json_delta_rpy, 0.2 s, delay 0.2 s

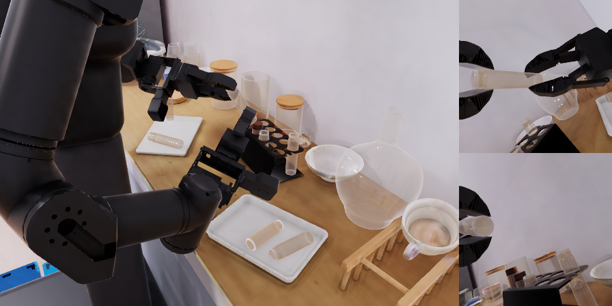R 339 -51 197, 76 61 21, -9 43 -90, 28. L 345 30 236, 62 -78 -3, 42 37 -83, 28. Camera -85 -708 580, 42 74 -53, 87 -49 0

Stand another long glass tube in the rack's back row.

{"right": {"position": {"x": -0.7, "y": -0.3, "z": -1.8}, "rotation": {"roll": -0.1, "pitch": 0.0, "yaw": 0.1}, "grip": 0.53}, "left": {"position": {"x": -0.1, "y": -0.2, "z": 0.4}, "grip": 0.16}}
